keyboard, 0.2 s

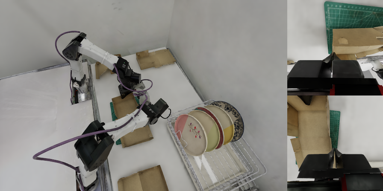R 4 740 342, -23 73 65, 94 0 33, 3. L -134 753 471, 5 100 -9, 33 -10 -94, 2. Camera 825, 0 84 54, 100 0 0

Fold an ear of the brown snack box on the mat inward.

R> x1 L> x2
